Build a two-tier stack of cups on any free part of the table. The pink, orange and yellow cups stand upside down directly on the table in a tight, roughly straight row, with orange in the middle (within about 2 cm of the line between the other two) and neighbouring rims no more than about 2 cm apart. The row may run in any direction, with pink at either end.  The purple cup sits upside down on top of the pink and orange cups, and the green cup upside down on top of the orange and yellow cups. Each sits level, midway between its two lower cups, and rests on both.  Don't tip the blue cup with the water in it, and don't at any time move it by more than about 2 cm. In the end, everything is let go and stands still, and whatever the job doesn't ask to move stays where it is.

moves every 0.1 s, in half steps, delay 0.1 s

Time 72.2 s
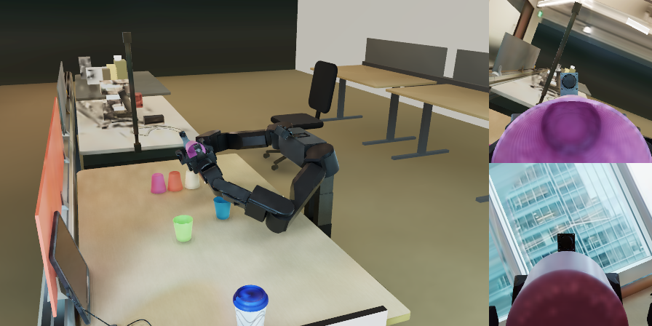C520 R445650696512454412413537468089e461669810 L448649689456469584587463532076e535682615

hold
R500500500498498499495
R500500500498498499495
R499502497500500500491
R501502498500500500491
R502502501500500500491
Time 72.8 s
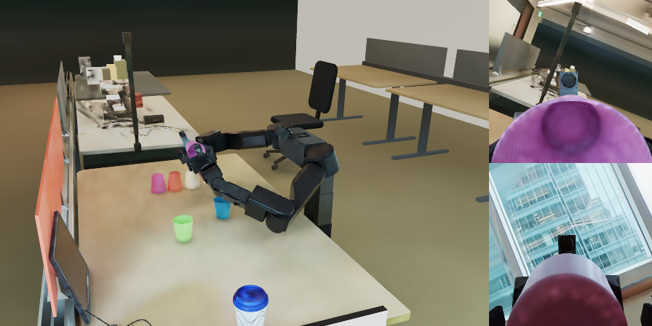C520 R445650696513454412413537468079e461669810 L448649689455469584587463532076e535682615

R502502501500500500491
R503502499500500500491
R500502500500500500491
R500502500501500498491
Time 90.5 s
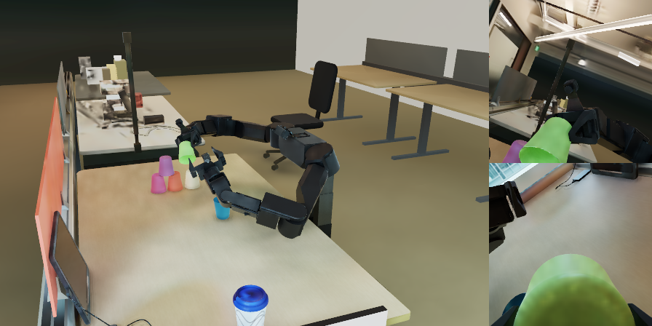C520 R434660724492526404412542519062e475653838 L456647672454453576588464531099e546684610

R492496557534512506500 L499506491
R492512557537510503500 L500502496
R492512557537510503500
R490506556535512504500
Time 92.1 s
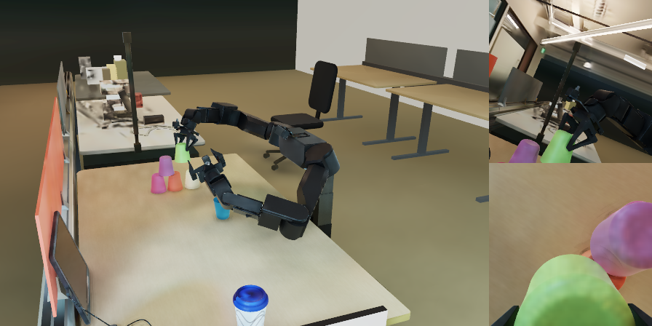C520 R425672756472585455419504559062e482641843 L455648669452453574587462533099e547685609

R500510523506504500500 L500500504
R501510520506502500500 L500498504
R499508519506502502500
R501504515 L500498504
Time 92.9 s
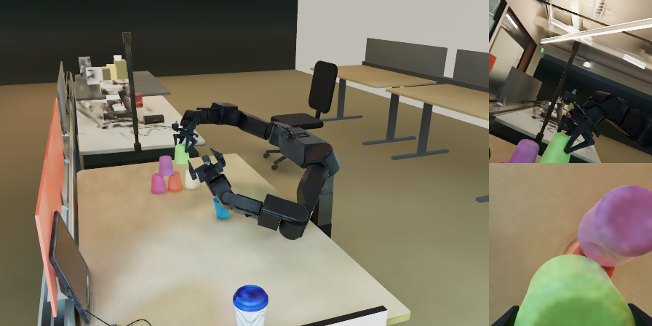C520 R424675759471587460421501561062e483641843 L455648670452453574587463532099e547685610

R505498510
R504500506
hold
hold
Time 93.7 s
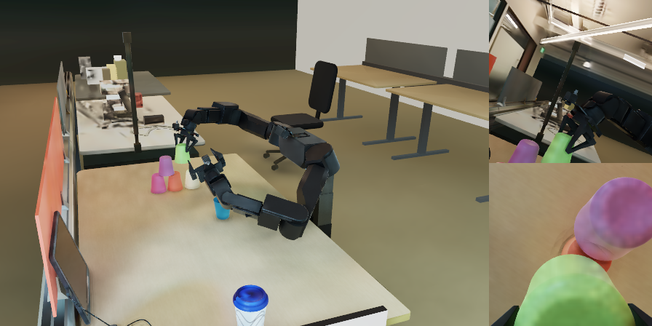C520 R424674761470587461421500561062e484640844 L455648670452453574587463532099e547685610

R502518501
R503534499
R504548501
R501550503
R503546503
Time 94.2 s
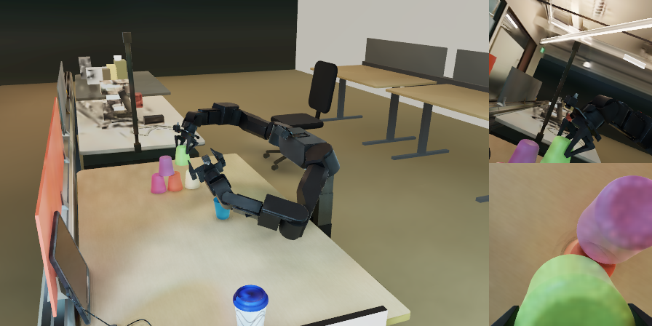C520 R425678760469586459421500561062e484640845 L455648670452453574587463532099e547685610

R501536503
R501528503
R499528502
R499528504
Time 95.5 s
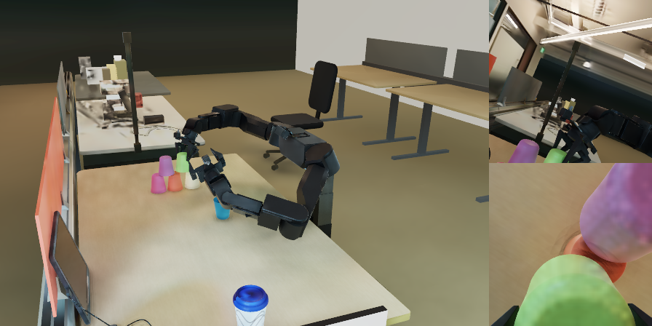C520 R425686760470586460421501561062e483643845 L455648670452453574587463532099e547685610

R499510502
R499506502
hold
hold
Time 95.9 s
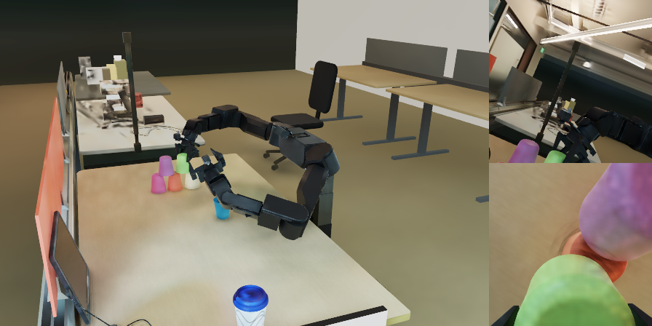C520 R425687761470587460421501561062e483643845 L455648670452453574587463532099e547685610

hold
hold
R500500500500500500528
R500500500500500500528
R500498500500500500518
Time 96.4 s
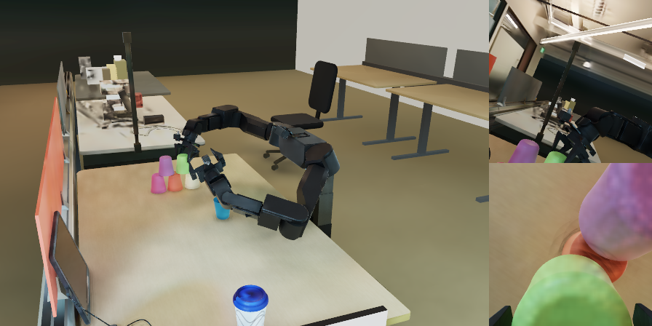C520 R425687761470587460421501561079e483643845 L455648670452453574587463532099e547685610

hold
R501478503
R502456505
R504424508
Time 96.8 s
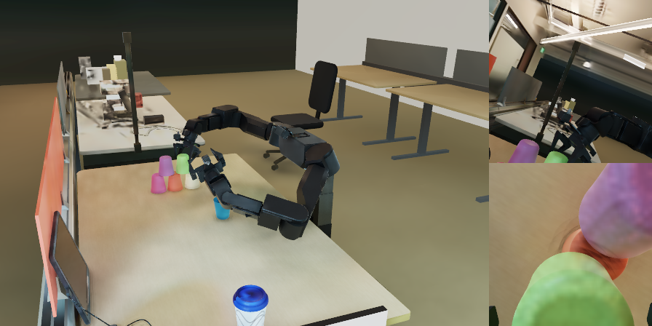C520 R426687761471588462421501561089e483643845 L455648670452453574587463532099e547685610

R504396508496500505500
R501386509493502506500
R502390511494502504500
R505406510494500504500
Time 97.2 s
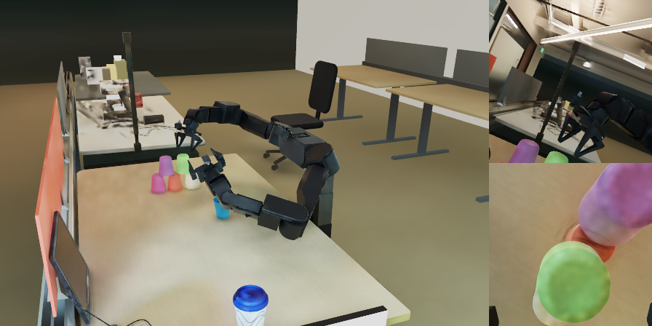C520 R428672764472588462421501561089e486639846 L455648670452453574587463532099e547685610

R502418507494500504500
R502448501e513470499
R498468495496500505500e510476497
R498488499
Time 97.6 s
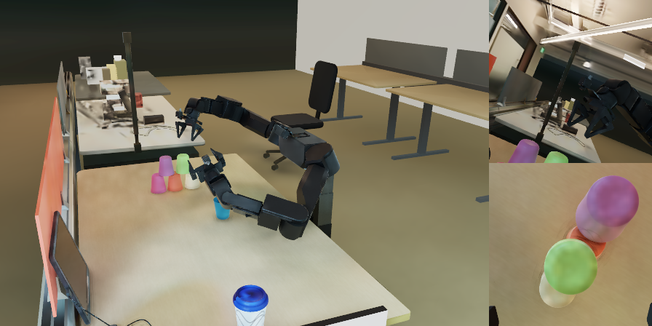C520 R429660766471587460421501561089e488635847 L455648670452453574587463532099e547685610

R500494496
R500494494
R500494494
R499496497
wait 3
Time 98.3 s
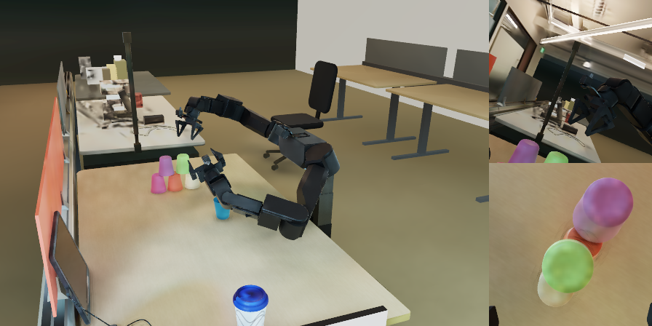C520 R428660766470587461421501561089e489634847 L455648670452453574587463532099e547685610

hold
hold
hold
hold
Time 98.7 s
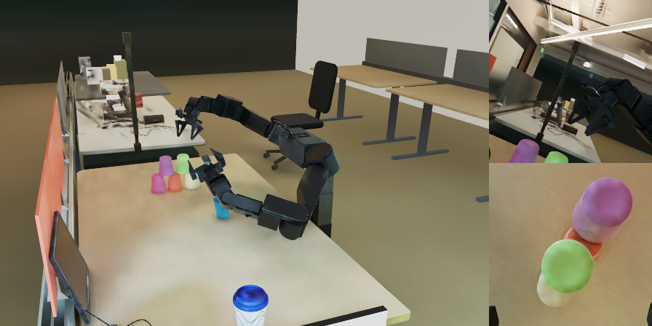C520 R428660766470587461421501561089e489634847 L455648670452453574587463532099e547685610

hold
hold
hold
hold
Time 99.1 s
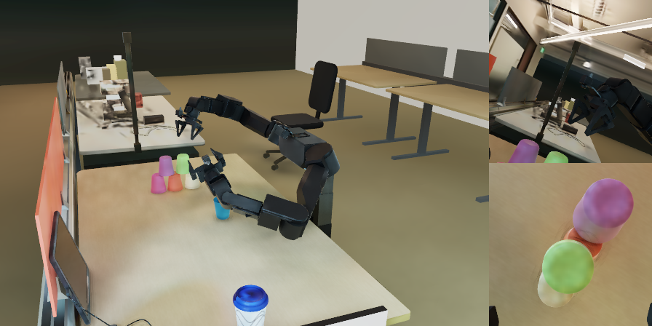C520 R428660766470587461421501561089e489634847 L455648670452453574587463532099e547685610

done
